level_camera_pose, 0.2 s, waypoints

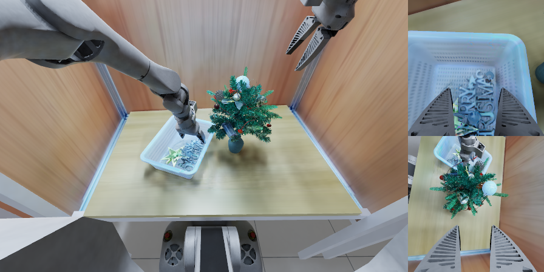R 292 199 549, -14 94 30, -15 -32 94, 67. L -60 611 591, 10 94 33, 96 0 -29, 105. Base. Head 0 45. Camera 679, -1 71 71, 100 1 0
R573550387486594530485468594067 L485653398510594533596500471105 B500500500 E500500

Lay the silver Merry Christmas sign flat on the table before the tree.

R573550387486594530485468593069 L485656398510594533596500471108 E500499
